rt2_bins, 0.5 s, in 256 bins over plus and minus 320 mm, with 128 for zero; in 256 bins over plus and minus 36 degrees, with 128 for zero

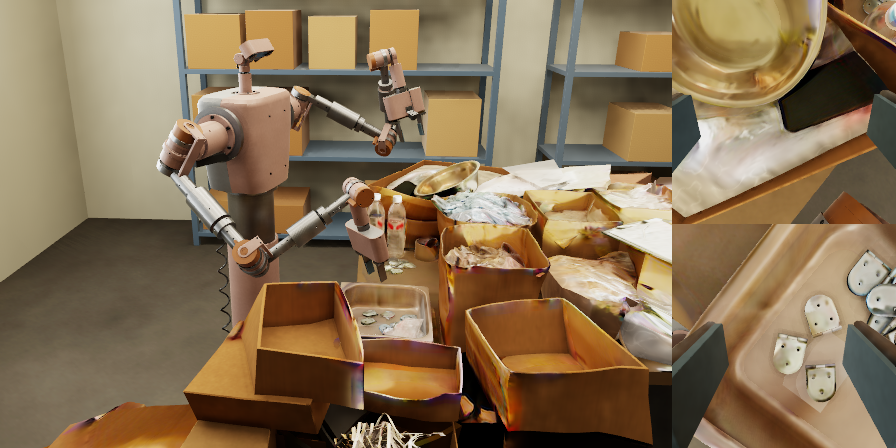R 505 -192 130, 18 25 -95, 80 -60 0, 53. L 458 391 420, 28 2 -96, -67 -72 -21, 78. Camera 944 -1737 868, -32 88 -34, 94 34 0

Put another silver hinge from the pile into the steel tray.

0 127 134 135 129 128 129 82 128 128 128 128 128 128 0
